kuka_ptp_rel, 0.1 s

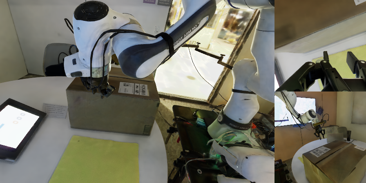R joints 9 21 6 -107 -34 123 -39, 630 71 310, 11 -43 -90, -95 23 -23, 37. Camera 467 527 628, 1 -86 -52, -98 -10 15

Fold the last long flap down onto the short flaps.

PTP_REL {A1 0.11, A2 -2.01, A3 0.32, A4 -0.35, A5 0.76, A6 -1.61, A7 -0.58}
GRIP(78.3)
